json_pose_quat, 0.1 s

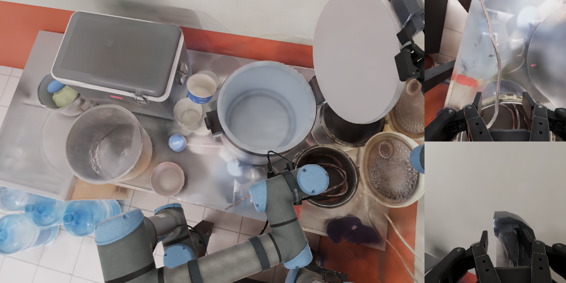R 699 -126 734, 85 53 3, 53 -84 -8, 52. L 369 -22 275, 0 0 -100, 93 36 0, 61. Camera 278 159 1224, 19 13 -97, 25 -96 -8
{"right": {"position": [0.699, -0.126, 0.734], "rotation": [0.225, -0.675, -0.167, -0.682], "gripper": 0.052}, "left": {"position": [0.369, -0.022, 0.275], "rotation": [0.000, 0.564, 0.826, 0.001], "gripper": 0.061}}

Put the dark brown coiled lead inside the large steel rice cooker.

{"left": {"position": [0.370, -0.022, 0.273], "rotation": [0.000, 0.565, 0.825, 0.001], "gripper": 0.060}}
